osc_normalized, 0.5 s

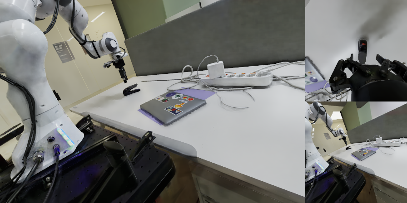R 568 390 101, 0 0 -100, 61 79 0, 84. Camera -30 -608 320, 57 74 -35, 68 -67 -31

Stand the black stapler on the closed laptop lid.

[-0.001, -0.001, -0.002, 0.000, 0.000, 0.000, -0.99]
